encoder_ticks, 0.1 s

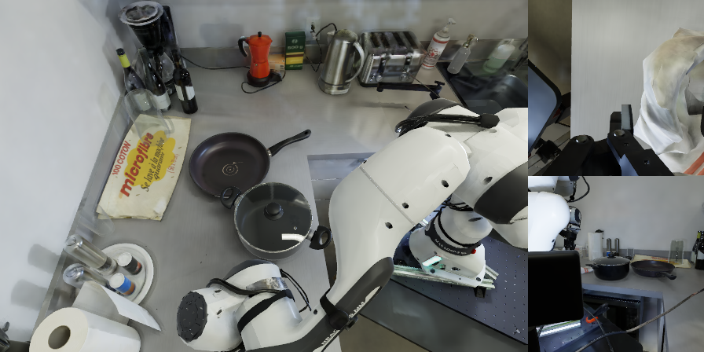R joints 41 33 12 -95 2 104 107, 328 464 140, -37 -22 -90, 74 51 -43, 53. Camera 319 554 921, 27 -51 -82, -89 -47 0
2517,2425,2182,965,2070,3226,3268,53

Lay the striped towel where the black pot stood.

2517,2425,2181,981,2069,3209,3270,53
